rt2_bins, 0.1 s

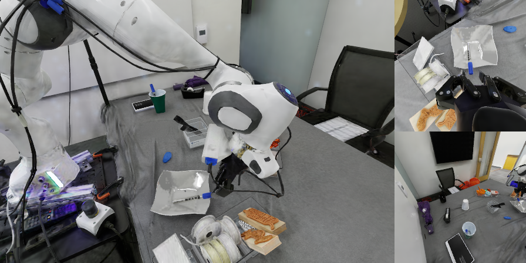R 460 -357 110, -36 26 -90, 59 81 0, 42. Camera 255 -726 608, 32 76 -57, 90 -43 -7

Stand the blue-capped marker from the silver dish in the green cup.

0 128 129 126 128 128 128 128
